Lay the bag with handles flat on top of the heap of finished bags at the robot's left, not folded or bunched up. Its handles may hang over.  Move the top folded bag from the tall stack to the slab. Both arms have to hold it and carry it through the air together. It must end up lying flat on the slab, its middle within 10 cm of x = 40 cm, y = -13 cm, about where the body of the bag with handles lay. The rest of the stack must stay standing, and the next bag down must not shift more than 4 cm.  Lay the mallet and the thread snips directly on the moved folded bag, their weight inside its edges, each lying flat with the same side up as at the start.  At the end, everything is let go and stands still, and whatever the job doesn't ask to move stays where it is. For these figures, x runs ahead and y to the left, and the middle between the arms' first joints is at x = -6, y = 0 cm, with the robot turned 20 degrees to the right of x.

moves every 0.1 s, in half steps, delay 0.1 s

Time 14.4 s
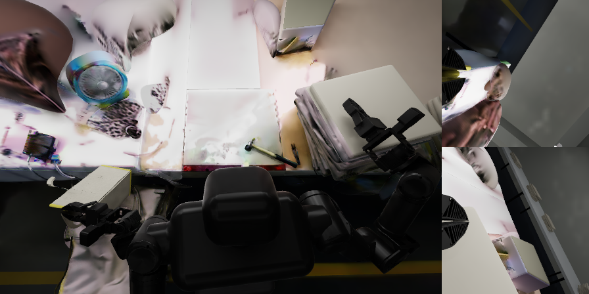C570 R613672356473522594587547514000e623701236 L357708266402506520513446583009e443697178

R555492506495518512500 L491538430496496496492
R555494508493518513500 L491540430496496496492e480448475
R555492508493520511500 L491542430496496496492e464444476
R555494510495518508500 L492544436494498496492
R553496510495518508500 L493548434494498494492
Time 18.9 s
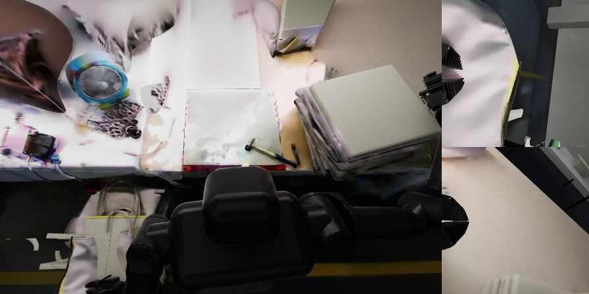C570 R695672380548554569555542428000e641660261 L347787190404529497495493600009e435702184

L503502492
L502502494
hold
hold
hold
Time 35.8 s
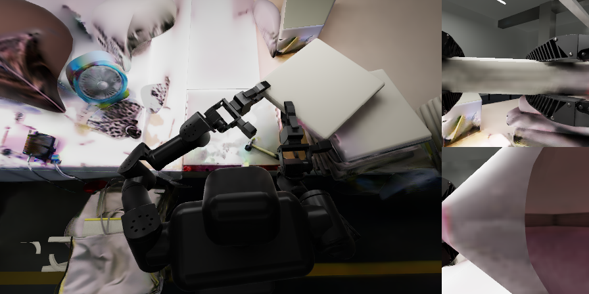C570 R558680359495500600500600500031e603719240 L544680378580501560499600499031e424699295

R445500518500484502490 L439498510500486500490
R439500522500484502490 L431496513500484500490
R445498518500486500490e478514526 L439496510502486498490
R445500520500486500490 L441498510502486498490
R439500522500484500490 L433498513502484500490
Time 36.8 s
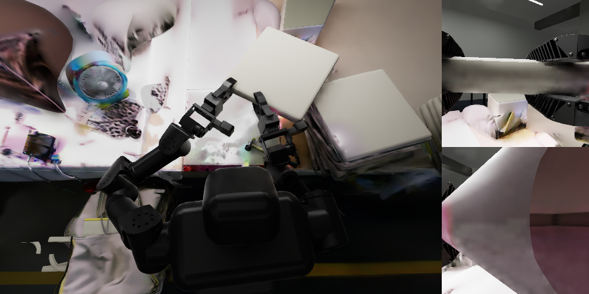C570 R531681370470501595500600499031e595724256 L512680384562501579500600499031e409700282

R441520510502484500490 L436518500502484500490e479514461
R448524508498486500490 L446524498498488498490
R454530499500488500490 L451530491500490498490
R453540493500488500490 L451538485502488500490
R453550491498488498490 L453548483500488500490
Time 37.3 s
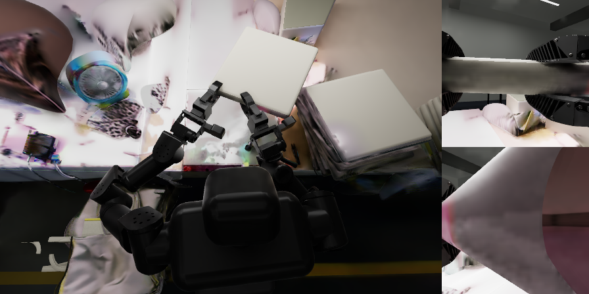C570 R519686372460500591499600500031e593724258 L498686384553500585500600500031e404702274

R457552489500490498490 L457550481500490500490
R459556485500490500490 L458556477500490500490
R461560483498490500490 L460558477498490500490
R461560483498490500490 L460558477498492500490
R459560483500490498490e488504479 L460558475500492500490
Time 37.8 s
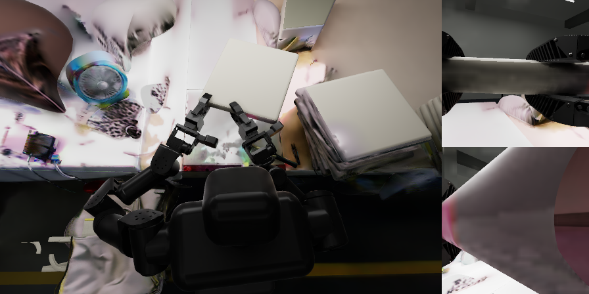C570 R510698369453500588500600500031e593725255 L488697379546500589500600499031e400703264

R461558483498490498490e487506481 L460558477500490500490
R463560483498490500490 L462558477500490500490
R461560483498490500490 L460558475500490502490
R461560483498490500490 L460560477500492502490
R461560485500490500490 L460558477500492502490
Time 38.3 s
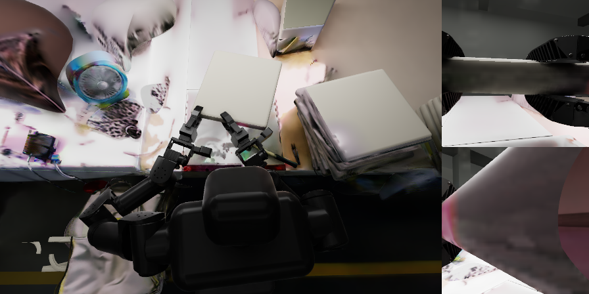C570 R501712365445500584500600500031e591725251 L478712374538500592501600499031e397704255

R459562485498490498490 L460560477500490500490e499508462
R461560485498490498490 L462558477500490500490e503510464
R461556485500490500490 L462556477500490502490
R461558483500490500490 L460556477500492502490
R461558483498490498490 L462556477500492500490
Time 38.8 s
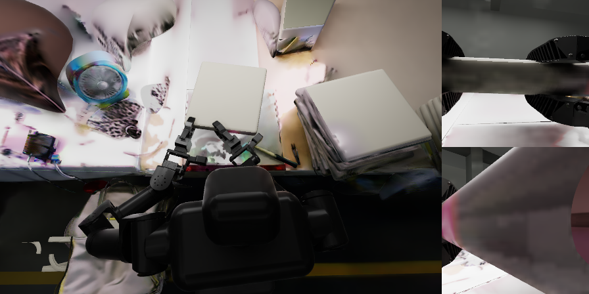C570 R491727361438499579499600500031e588726252 L468727368530500595500600500031e396705246

R464554476498490498490 L466554468500490500490
R466552470500488500490 L467550462500488502490
R468552468500488500490 L469550458500488502490
R473544460498486498490 L474542448500488502490
R480536449498486498490 L482536439500486500490
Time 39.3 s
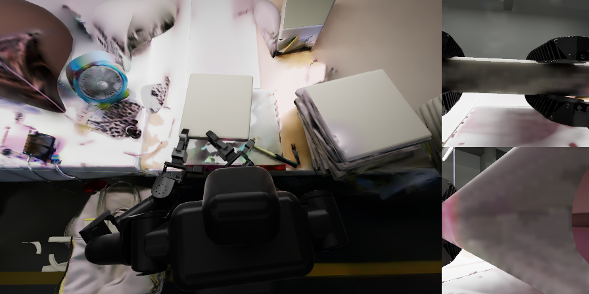C570 R483740355431500572500600500031e587727252 L459740359521501598500600499031e397706239

R484532447500486500490 L487530435500486500490
R488526443500486500490 L491524430500486500490
R494520438500486500490 L495518428500488500490
R496518438500486500490 L499516426500488500490
R496516438500484500490 L499514426500486502490e524510446
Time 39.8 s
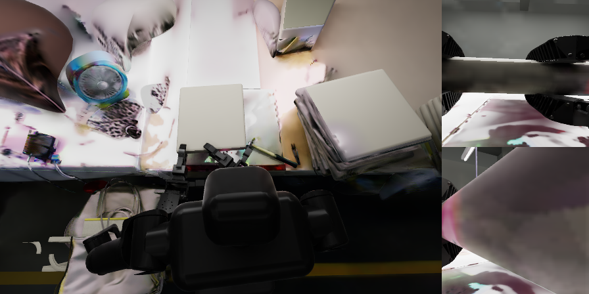C570 R480747341423500564500600500031e591725249 L456747343509501600501600499031e400708229

R498514438500484498490 L501512426500486500490e526510444
R498514436500486498490 L501514424500486500490
R498514436500486500490 L501512426502488500490
R496516438500486500490 L501514426500488500490
R498516440500486500490 L501514428500486502490
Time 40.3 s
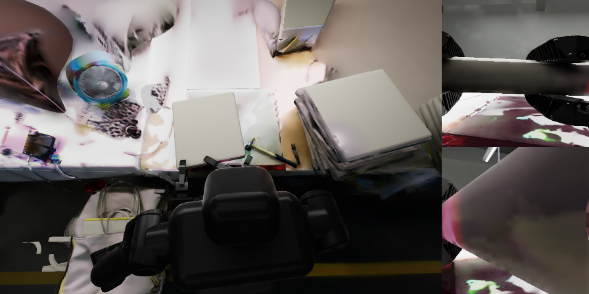C570 R480751326416500554500600500031e598722246 L455750325496501600501600499031e406710217

R498530446500486500490 L502528436500488502490
R497538456500490498490 L502538448500492502490
R497538464500492498490e493502488 L501536458500494502490
R498530472500492500490e493502488 L502528466500494502490
R499518482 L500516478
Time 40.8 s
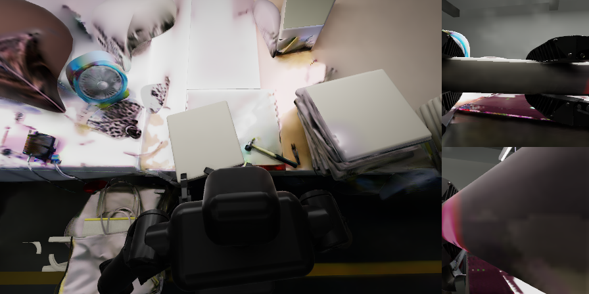C570 R479758315411500545500600500031e599721245 L455758311487501599500600499031e413711209

R497516492 L501514490
R498520496 L502518494
R498522496 L502518496
R498514498 L502512498
R498512498 L500510498
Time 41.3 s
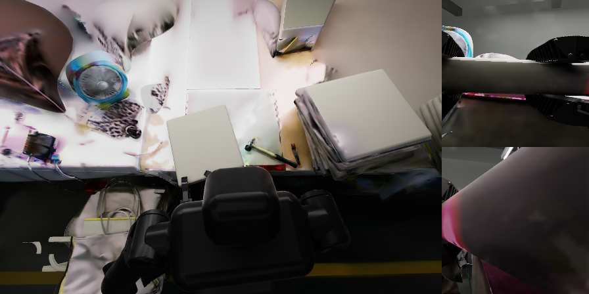C570 R479763313410500544500600499031e598722244 L455763309486501599501600499031e416712208

R498508498 L500506498
R498508498 L500506498
R498510500 L500506500
R498512500 L500510500
R498508500 L502508498
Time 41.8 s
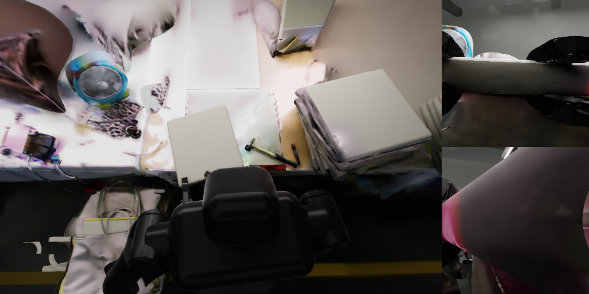C570 R479765313410500544499600500031e597723244 L455765309486501599500600499031e417713208

R498506498 L502504498
R498506498 L502502496
R500506498 L502502496
R500506496 L502504496
R500506496 L502504496
R500506498 L502502496
R500506498 L502502496
R500506496 L502502498
R500506496
R500506498
R500506498
R500506498
R500506496
R504506496498498498526 L496502496500500500530
R510506493498498498526 L489502493500500500530
R537504483498500500522 L465502480500498500525
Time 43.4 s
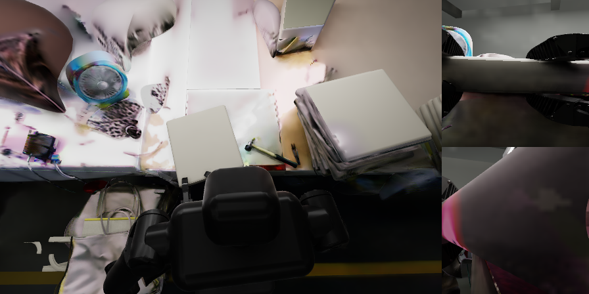C570 R480766313410500544500600500040e598722244 L456765308487500599500600500042e416713208

R560504474498500500509 L436500474500498500510
R568506469 L428498471
R564504469 L432478475
R558496472502500498500 L436462476
R556496472502500496500 L438454478
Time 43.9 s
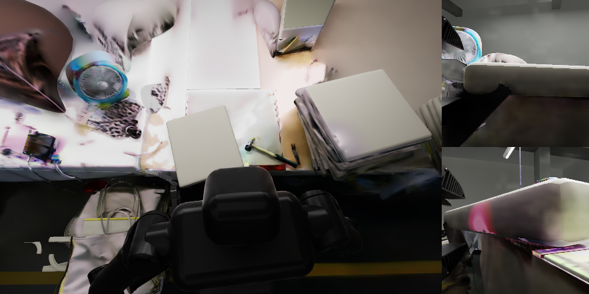C570 R494767307410501544501600499055e608716241 L442764301487501599500600499059e407704205

R535494482 L459470487
R527494482500498496500 L472458494
R529494480499498492500 L472440496
R534496476499498488500e531468480 L468428496
R523494480500500494500e519478481 L476448498
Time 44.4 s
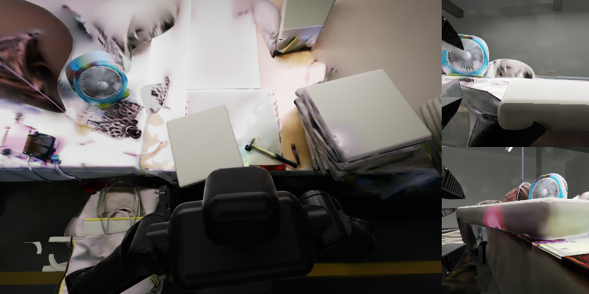C570 R504767301410507543508600499055e617709239 L433752297487501599500600499059e398692204

R532494472501498488500 L488474501
R547494461500496478500 L492490503
R555492454500494474500 L492492505
R553486456502494474500 L492492505
R555482460502492472500 L494494504
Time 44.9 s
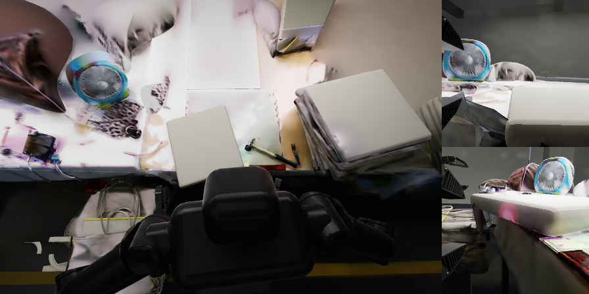C570 R516767293412523541526597500055e627695238 L432747297487501599501600499059e394687205

R554470472502488470500 L494496504
R553460484504486468500 L494496504
R546448501508482467500 L494496504
R539444507506480468500 L496496502
R535440516506480468500
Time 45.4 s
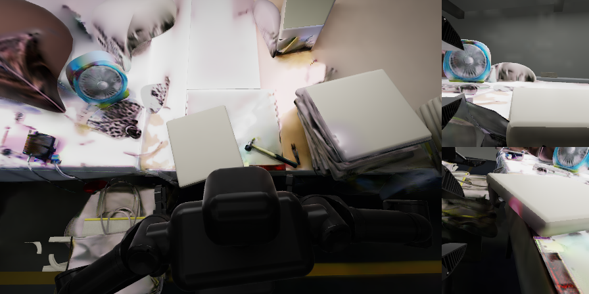C570 R532760289419549532554584508055e639670253 L431747297486500599500600500059e394687205

R535440514506478468500
R516462505503486482500e470412610
R519466507505486482500e458414585
R531462514504482474500
R530462534510476469500
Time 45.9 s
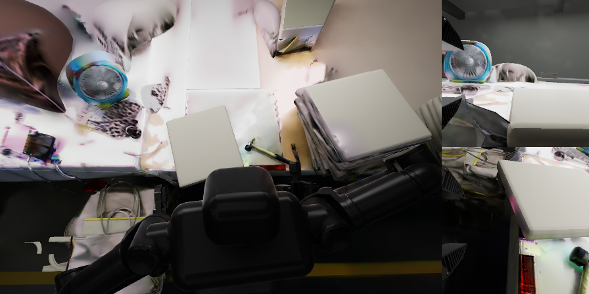C570 R540749293429567524571568521055e633642284 L431747297486500599500600500059e394687205

R525472542512474471500
R518486555512472475500
R510498563514470477500
R507506570516470477500e463470521
R507510572515470479500e467480520
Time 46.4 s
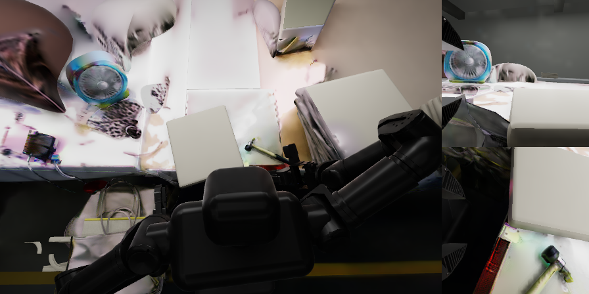C570 R547746306443581516577545545055e617620296 L431747297486500599500600500059e394687205

R505510574515470481500
R507514572515470479500
R507516568512470477500
R507514568513470479500
R507514566513470481500e456498529
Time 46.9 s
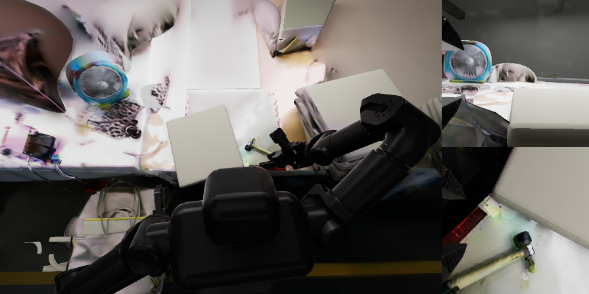C570 R550750323455588514570525567055e606615303 L431747297486500599500600500059e394687205

R508514558511474481500e466502524
R503508542507482487500
R500506532507484489500
R504508526505486490500
R504508524505488492500
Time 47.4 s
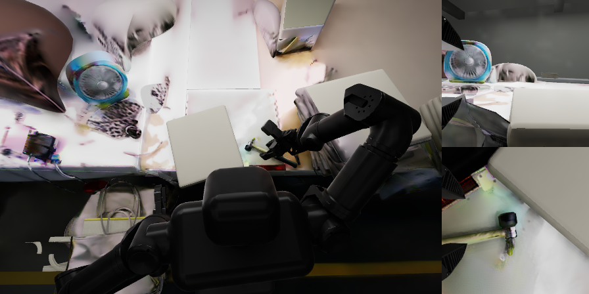C570 R551752338466593514557508582055e596615309 L431747297486500599500600500059e394687205

R503506520504490494500
R503506514502492494500
R501504510502494494500
R500504504502494496500
R500504506
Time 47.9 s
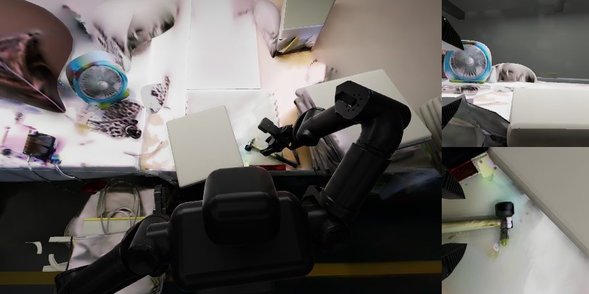C570 R552753342471594515551502586055e592615312 L431747297486500599500600500059e394687205

R503504508500496496500
R501502508502494496500
R500502506502494498500
hold
hold
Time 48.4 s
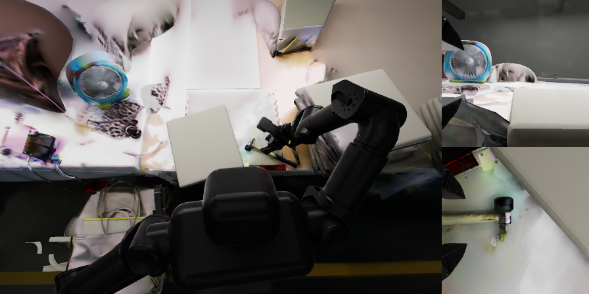C570 R553754345472595516548499588055e590616313 L431747297486500599500600500059e394687205

R500502496
R500502496
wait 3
R500524496
R500544494
R500546494
R498536498
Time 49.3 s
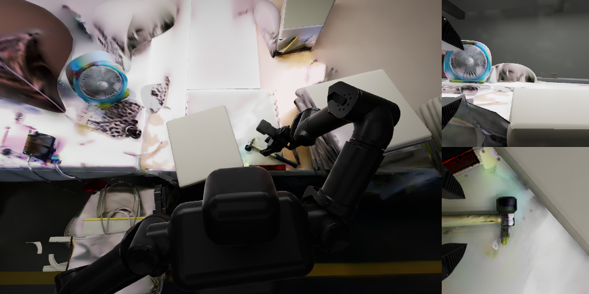C570 R553760344472595515547500588055e590620315 L431747297486500599500600500059e394687205

R498528500
R498524500
R498512500
R498510500
R498510502
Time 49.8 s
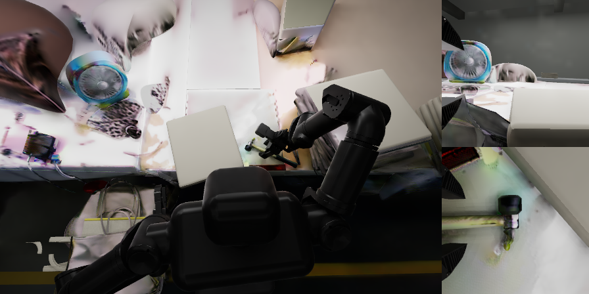C570 R553766343472595515547500588055e589625318 L431747297486500599500600500059e394687205

R498512500
R498512502
R498512502e510514501
R498512502e510514501
R498506500
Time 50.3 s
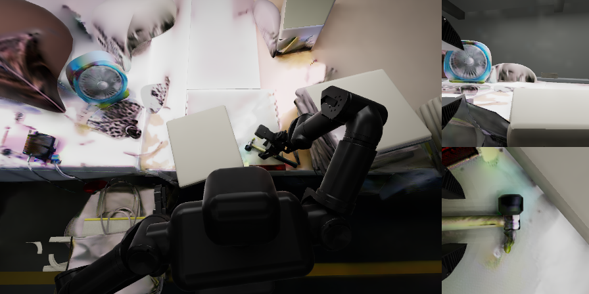C570 R552769343472595515547500588055e590628319 L431747297486500599500600500059e394687205

hold
hold
hold
R500500502500500500460
R500500502500500500460
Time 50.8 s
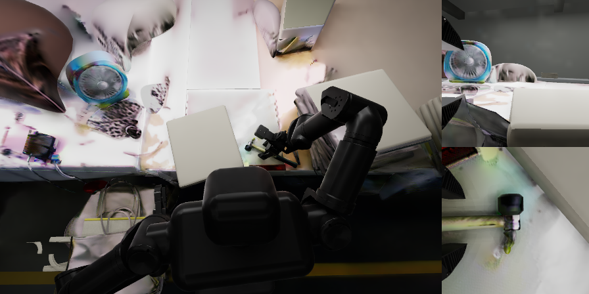C570 R552769343472595515547500588055e590629319 L431747297486500599500600500059e394687205

R500500500500500500460
R500500500500500500470
R500500498500500500483
R500500500500500500483
R500500500500500500483
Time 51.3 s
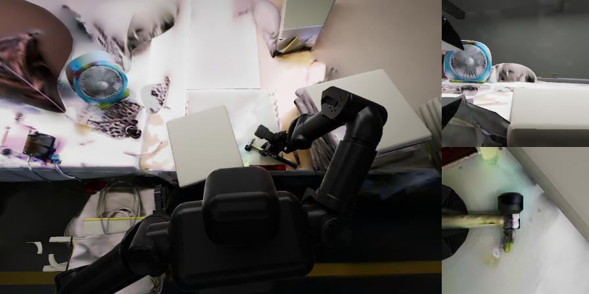C570 R552769344472595515547500588018e590629319 L431747297486500599500600500059e394687205

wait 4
R498450500
R494402500
R468400524504502500490
R446428532e484452479
R430460531502502502490e476486500
R426482535
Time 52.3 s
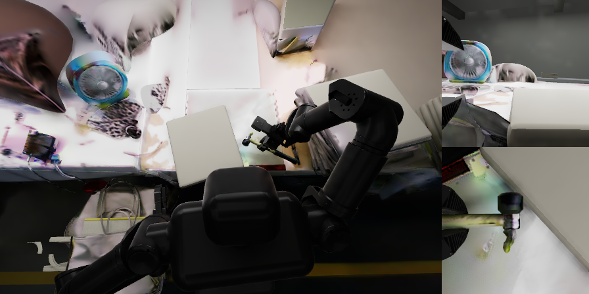C570 R546753345473595515549500587018e588616314 L431747297486500599500600500059e394687205

R428494533
R430496531502502500490
R428496533e473522518
R430496533502502500490e481528519
R426496533
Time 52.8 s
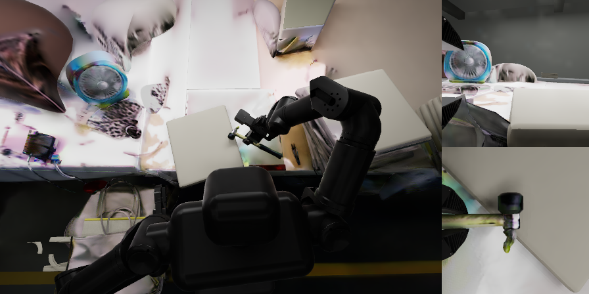C570 R529751353474595515550500586018e579618318 L431747297486500599500600500059e394687205

R424496535502502502490
R426496533
R428496533502504500490e479536517
R428496533e487544519
R424494531
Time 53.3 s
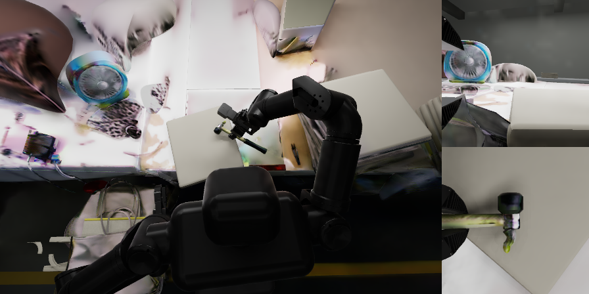C570 R512751360475595516553499585018e570625322 L431747297486500599500600500059e394687205

R424494533500502504490
R428494533500504502490e465540512
R430496535e469548512
R424502531502504504490
R428506531
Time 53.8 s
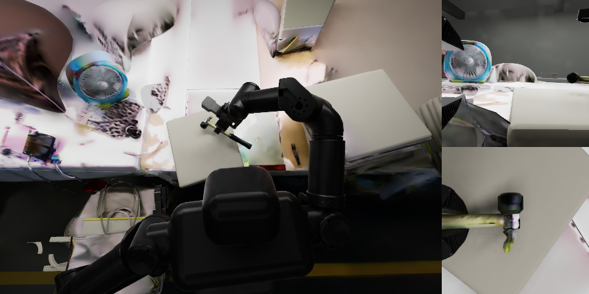C570 R494751367475595516555500584018e561635325 L431747297486500599500600500059e394687205

R444506526
R457504521502502500490e480546505
R473512516e499552508
R478520508
R486520505
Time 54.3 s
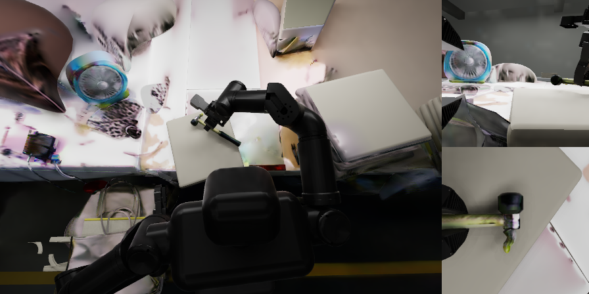C570 R484754371475595517556499583018e553645326 L431747297486500599500600500059e394687205

R488514507
R492512507e506536504
R495510508e512538503
R490504503
R490502503
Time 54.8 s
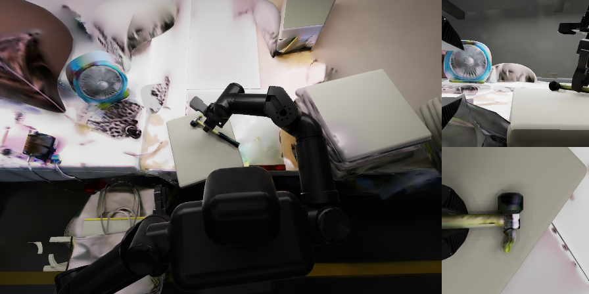C570 R482759372475595517556499583018e553652327 L431747297486500599500600500059e394687205

R496506504
R496510504e506526502
R496506504e508524501
R496502502
R496498502
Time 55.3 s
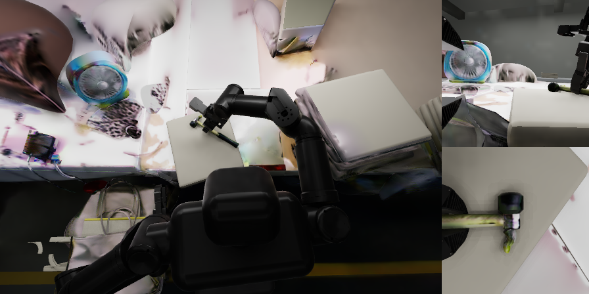C570 R482760372475595517555499583018e554656327 L431747297486500599500600500059e394687205

R496498502
R496498504
R496498504
R498498502
hold
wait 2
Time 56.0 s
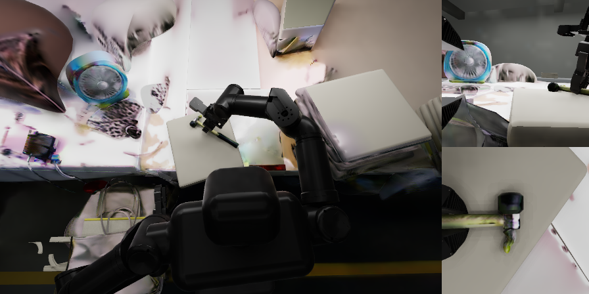C570 R482760372475595518556499583018e555655327 L431747297486500599500600500059e394687205

R498490502500502500523
R498480502500502500523
R512436497504494500520
R529404488508488497509e563446506
R545416483516478499500e586454502
R552452472520470499500
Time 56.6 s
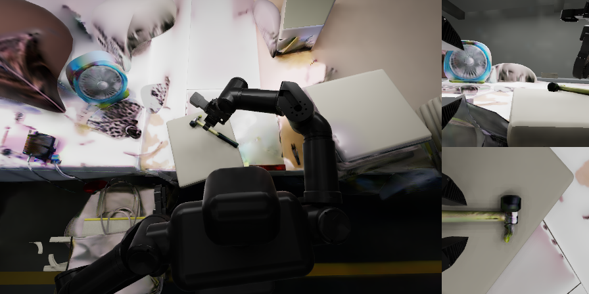C570 R485747372473594522552495585039e562649327 L431747297486500599500600500059e394687205

R542484473510480497500
R544490475512480497500
R560490474520472497500
R574490467522468494500
R570488463522466494500
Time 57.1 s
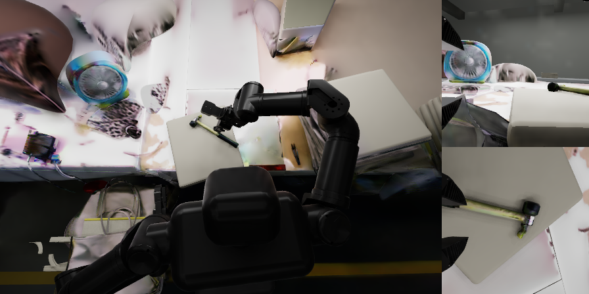C570 R497740368468590531531479593039e582643325 L431747297486500599500600500059e394687205

R570488465522468494500
R570488465522468496500
R572490465520472497500
R574494463518478497500
R566494465516482499500
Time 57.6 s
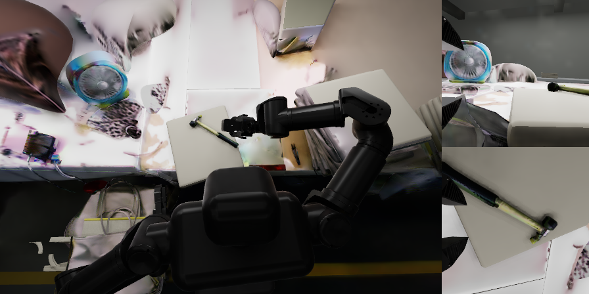C570 R514736361460583540505458591039e604639315 L431747297486500599500600500059e394687205

R566498465510492501500
R570500467508500505500
R572502469508502505500
R572506467503514508500
R570508465499522512500
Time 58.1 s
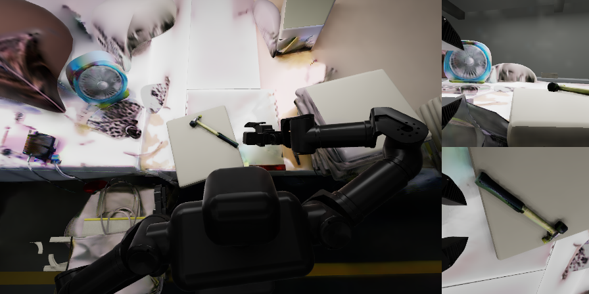C570 R530734354455576547504449586039e623642299 L431747297486500599500600500059e394687205

R564508469499522512500e562544413
R566510469497526514500
R568512467493532517500
R570514465491534517500
R566510469493534517500
